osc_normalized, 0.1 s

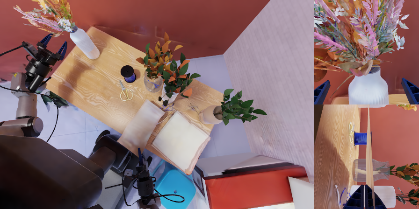R 148 -180 82, 74 67 -6, 4 4 100, 1. L 456 490 257, 99 -5 12, -5 -100 0, 95. Camera 290 -219 850, 18 10 -98, 48 -88 0

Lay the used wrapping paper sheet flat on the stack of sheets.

[0.002, -0.034, 0.002, 0.002, 0.003, -0.005, 1.00, 0.000, 0.000, 0.000, 0.000, 0.000, 0.000, -0.87]
